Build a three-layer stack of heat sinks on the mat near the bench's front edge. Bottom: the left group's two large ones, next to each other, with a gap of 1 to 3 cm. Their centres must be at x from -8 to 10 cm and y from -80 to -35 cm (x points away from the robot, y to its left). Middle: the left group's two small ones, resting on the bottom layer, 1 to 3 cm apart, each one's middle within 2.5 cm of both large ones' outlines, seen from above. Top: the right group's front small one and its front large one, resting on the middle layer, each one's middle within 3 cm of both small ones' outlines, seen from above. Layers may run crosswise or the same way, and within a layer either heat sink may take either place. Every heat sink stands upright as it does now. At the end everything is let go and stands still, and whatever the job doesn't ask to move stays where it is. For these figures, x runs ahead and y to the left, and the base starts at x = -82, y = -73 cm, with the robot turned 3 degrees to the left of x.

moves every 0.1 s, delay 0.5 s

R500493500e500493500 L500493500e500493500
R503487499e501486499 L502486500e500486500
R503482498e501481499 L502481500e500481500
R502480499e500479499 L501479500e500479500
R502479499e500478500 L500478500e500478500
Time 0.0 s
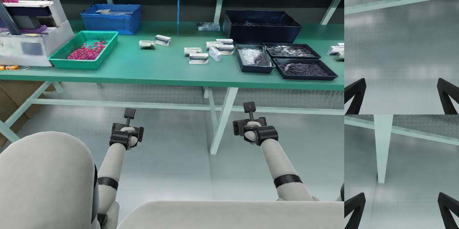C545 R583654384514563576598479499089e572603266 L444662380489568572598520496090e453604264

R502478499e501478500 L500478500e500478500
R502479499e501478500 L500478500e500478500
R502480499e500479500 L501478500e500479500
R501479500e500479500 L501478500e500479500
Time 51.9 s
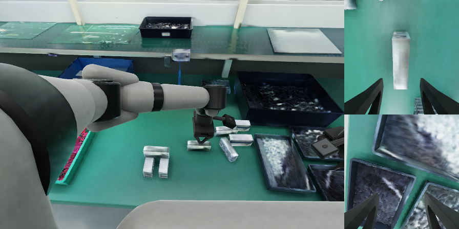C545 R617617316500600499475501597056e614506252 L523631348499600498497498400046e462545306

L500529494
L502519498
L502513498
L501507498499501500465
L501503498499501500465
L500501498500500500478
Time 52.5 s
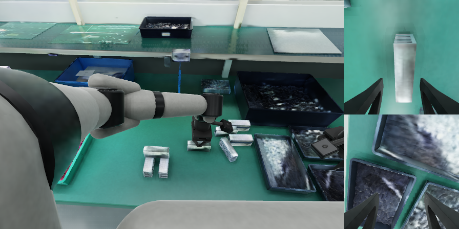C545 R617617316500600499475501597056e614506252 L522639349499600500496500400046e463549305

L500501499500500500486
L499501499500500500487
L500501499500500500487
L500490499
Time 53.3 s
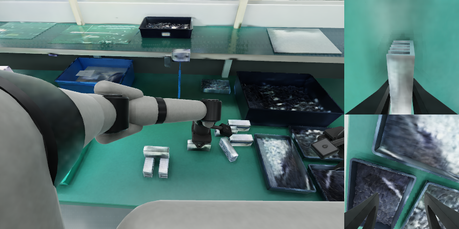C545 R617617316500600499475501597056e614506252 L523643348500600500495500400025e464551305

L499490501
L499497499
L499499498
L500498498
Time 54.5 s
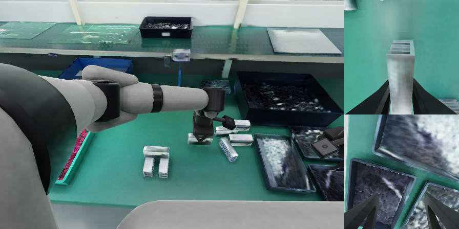C545 R617617316500600499475501597056e614506252 L523632348499600500494500400024e461544306

L460465482
L443477475
L437487473
L435497467500500502490
L436500467
L445508473
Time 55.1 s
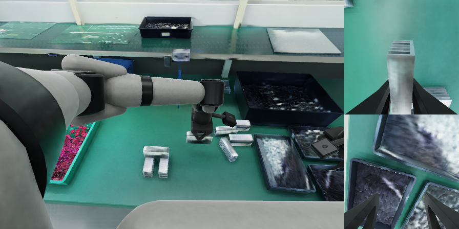C545 R617617316500600499475501597056e614506252 L519622342501600499493499400024e453538304

L454515479
L475524488
L491530494
L500527499
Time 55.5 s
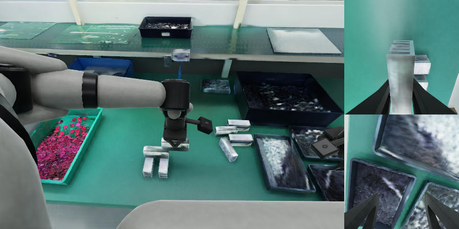C545 R617617316500600499475501597056e614506252 L495617330500600499493499400024e433530293

L500523499
L501516500
L501513501
L501508500
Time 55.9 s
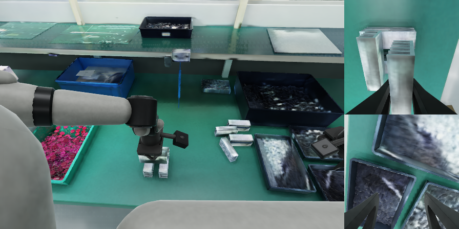C545 R617617316500600499475501597056e614506252 L480623323499600500495500400024e423527283

L500504500
hold
hold
L500501501501501500514
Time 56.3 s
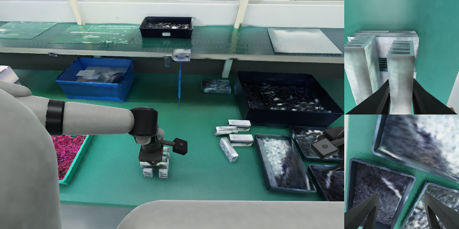C545 R617617316500600499475501597056e614506252 L480631323499600499495499400024e424532285

L500501501501501500512
L499501501501501501509
hold
hold
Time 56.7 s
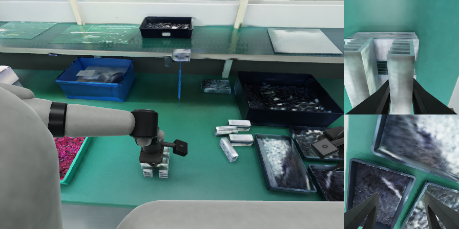C545 R617617316500600499475501597056e614506252 L480632322499600499495499400024e424533285

hold
R491495508500501500500 L498485500
R482490516500502500500 L497471501
R463491531501505501500 L476464502500501500500
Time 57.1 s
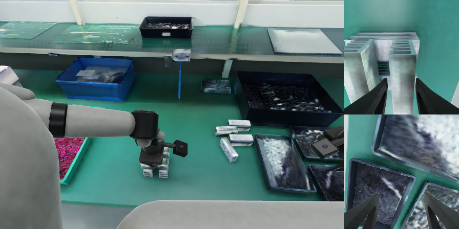C545 R617617316500600499475501597056e614506252 L480633322499600500494500400035e424533285

R451497539501508501500 L453468502499502500500
R441504541500509503500 L432476502499502501522
R440508541499509503500 L425482503500503501522
R440516539499510503500 L422488502500504502512
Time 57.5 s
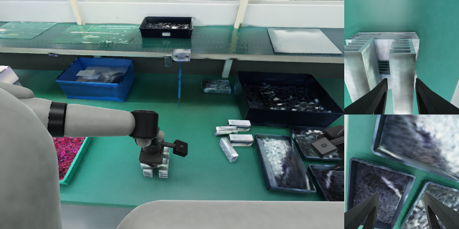C545 R616616318501600499476501597056e614507252 L480630323499600501493500400035e423531284

R436519539499510505500 L422491501500505502500
R440526537499508505500 L425493501500505501500
R448527539501506504500e465537542 L424494501500504501500
R470522526502503502500e479511528 L429495503500504501500
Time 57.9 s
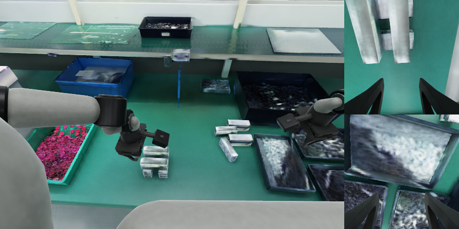C545 R600613335504600501488499599056e618524256 L463619324501600500487500401050e417517271

R491518516503501501500 L434498500499503501500
R501510508 L451500498498502500500
R500505502 L466500499
R497500502e501493503 L485500500
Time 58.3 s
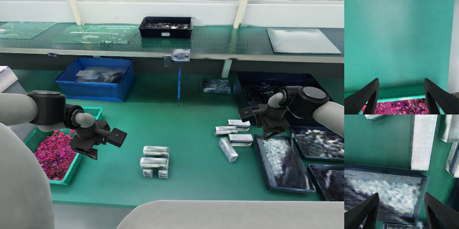C545 R578624348500600497499503600056e612559266 L432616325500600500478500402056e413510257

R498500502e501492503 L497500500
hold
R502498503 L501498501
L502498501
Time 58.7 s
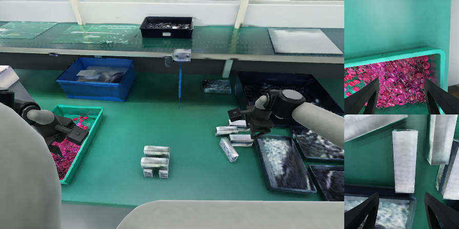C545 R574630354500600499502501600056e607562272 L408615326499600500475500403056e412510255

L501498501
hold
hold
hold
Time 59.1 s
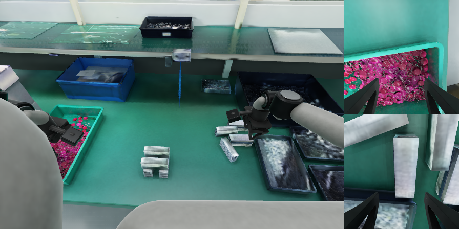C545 R572631353499600499501501600056e607562273 L405616326499600499474499403056e412511255

hold
hold
hold
R503512501
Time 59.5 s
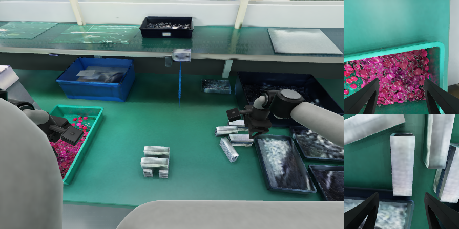C545 R573630354499600500501500600056e607561273 L405615326499600500474499403056e412511255

R506524503
R502527502
R495525500
R495519500
R496515499
R496508499501499500463e498499502
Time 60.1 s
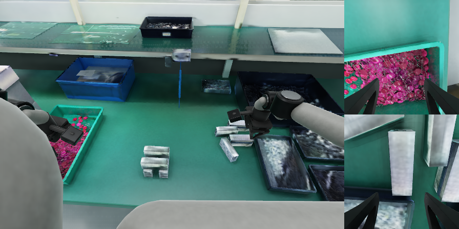C545 R575633355500600500502500600056e606562273 L405615326499600499474499403056e412511255

R496503499501499500463e499497502
R497500499500500500477
R500496502500500500487
R500497502500500500487
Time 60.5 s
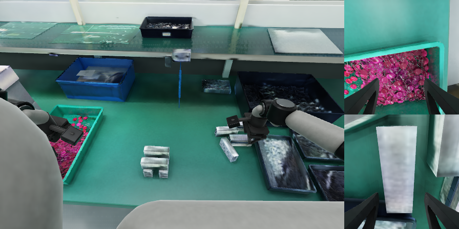C545 R576642355500600500502500600056e604566273 L405615326499600499474499403056e412511255

R500497502500500500487
R502487504
R505475506
R505466505
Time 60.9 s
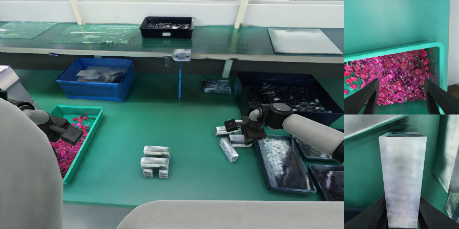C545 R574645354500600500501500600032e603566274 L405615326499600499474499403056e412511255

R502462503
R499477500
R501492499
R500500497
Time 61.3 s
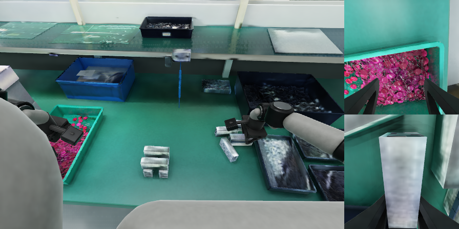C545 R575643355500600500501500600032e604565274 L405615326499600499474499403056e412511255

R499500496
R499500496
R499500496
R499500498
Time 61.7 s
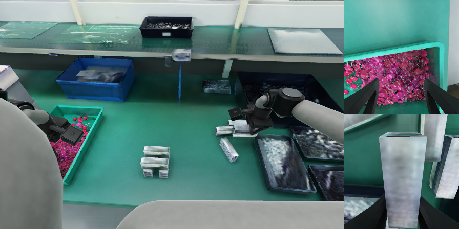C545 R576631357500600501501499600032e606560274 L405615326499600499474499403056e412511255

hold
hold
hold
hold
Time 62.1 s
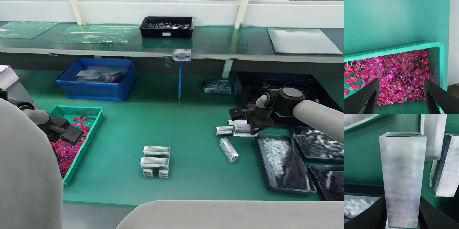C545 R576631357500600501501499600033e606560274 L405615326499600499474499403056e412511255

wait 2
R492490498500498500490
R485480496500496500490
R468478492500489500490
R458478491501484500490
R451483490501479500490e496484512
R451487491501476499490e493483514
R451486495503474500490
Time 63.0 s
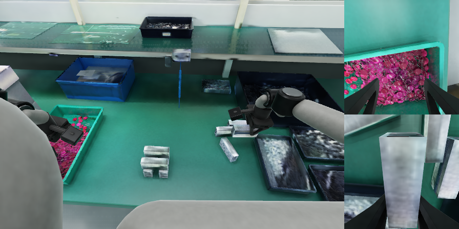C545 R574630355500600500500500600033e607559274 L405615326499600499474499403056e412511255

R452486497504474501490
R452490493502473501490
R451494489501472500490e485492518
R452494492501472500490e482489521
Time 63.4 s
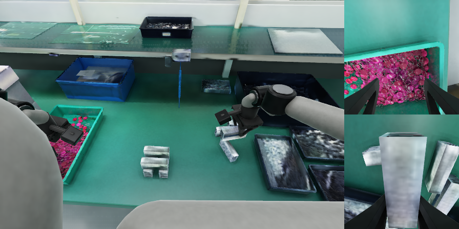C545 R558624349500600496476503597033e606555277 L405615326499600499474499403056e412511255

R454491497503472501490
R453491497503473502490
R451496491501473501490
R450498489501474500490e469492524
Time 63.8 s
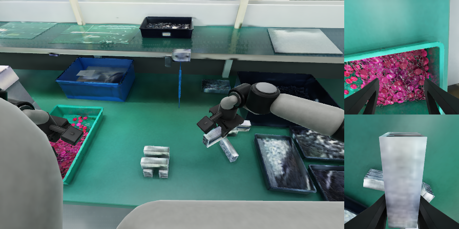C545 R538621345500600498442502581033e602554282 L405615326499600499474499403056e412511255

R449496490501474500490e466487525
R447492493502476501490
R446493494502480502490
R455497491501484501490
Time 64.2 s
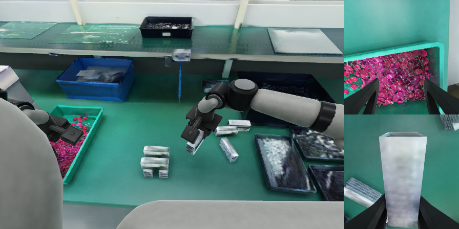C545 R521619342499600499417499556033e595552288 L405615326499600499474499403056e412511255

R465499491501488500490e471488514
R481505497501493499490e480484510
R489508501501497501490
R495509503
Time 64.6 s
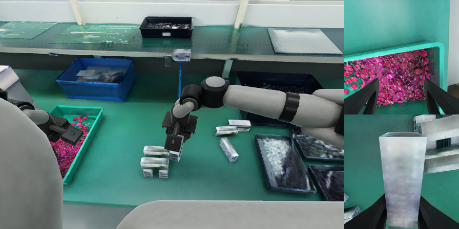C545 R500618336500600499402500521033e581551298 L405615326499600499474499403056e412511255

R497510501
R496507499e495495502
R497503499e496494502
R497499501
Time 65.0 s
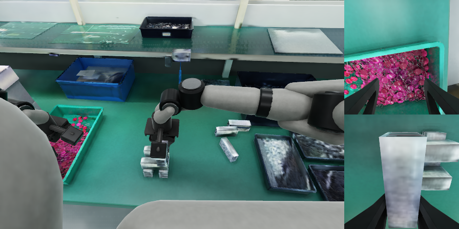C545 R489620333501600499400501507033e572550302 L405615326499600499474499403056e412511255

R497498502
R497498502
R497499502
R498499502
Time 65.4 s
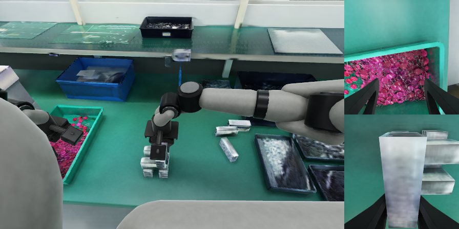C545 R488624333501600499400501507033e570550303 L405615326499600499474499403056e412511255

hold
hold
hold
hold
R500499500500499500514
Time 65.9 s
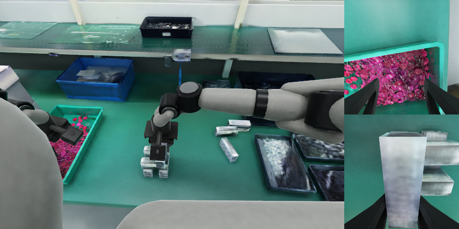C545 R488624333500600499400500506033e570549303 L405615326499600499474499403056e412511255

R500499500500499500511
R500499500500500500508
hold
hold
hold
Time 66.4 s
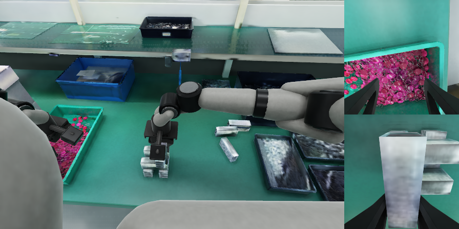C545 R488624334500600499400500506034e570549303 L405615326499600499474499403056e412511255

R500486500
R500473500
R510468503501499499500
R523474505501499498500e516471498
R547488508500496498500e528470491
R561495510501492499500
